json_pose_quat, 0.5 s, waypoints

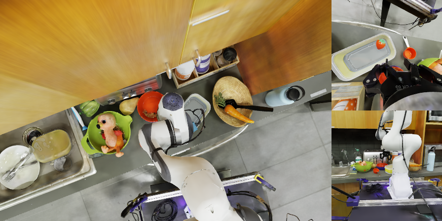R 393 99 104, -22 13 -97, -25 95 19, 61. Camera 406 91 1446, 4 -1 -100, -22 -98 0
{"arm": {"position": [0.393, 0.099, 0.104], "rotation": [0.098, 0.136, -0.982, -0.081], "gripper": 0.061}}

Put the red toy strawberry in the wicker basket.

{"arm": {"position": [0.369, 0.025, 0.098], "rotation": [0.149, 0.154, -0.971, -0.108], "gripper": 0.060}}
